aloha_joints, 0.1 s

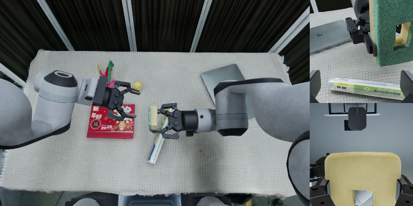R joints -27 14 22 -153 83 94 -30, 342 -23 192, -1 100 0, -100 -1 0, 59. L joints 4 5 -4 -143 -71 106 108, 406 42 198, -11 -91 -40, -98 16 -10, 85. Camera 156 -15 849, 37 -2 -93, -2 -100 1
[0.078, 0.090, -0.071, -2.496, -1.247, 1.858, 1.884, 1.00, -0.475, 0.242, 0.386, -2.673, 1.447, 1.633, -0.531, 0.70]

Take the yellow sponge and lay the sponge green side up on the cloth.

[0.108, 0.075, -0.052, -2.574, -1.330, 1.743, 1.931, 1.00, -0.475, 0.242, 0.386, -2.673, 1.447, 1.633, -0.531, 0.22]
